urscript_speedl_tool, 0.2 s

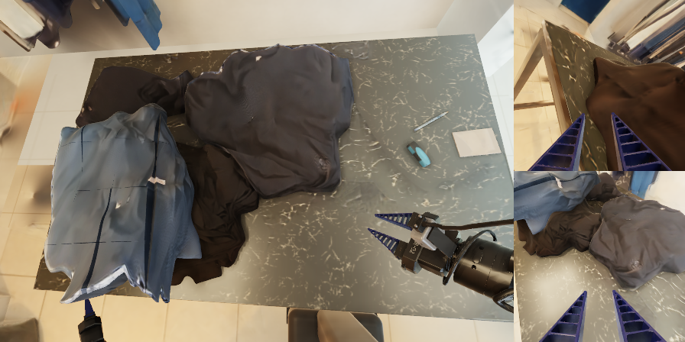R 189 620 59, -73 52 45, 52 0 85, 35. L -640 820 -159, -63 30 71, 35 -71 61, 36. Camera 896, -12 95 29, 99 13 0

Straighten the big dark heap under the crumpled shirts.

speedl(in_tool([0.000, 0.000, 0.000, 0.00, 0.00, 0.00]), a=5) # right
rq_move(165) # right
speedl(in_tool([0.018, -0.017, -0.029, 0.00, 0.00, 0.00]), a=5) # left
rq_move(165) # left
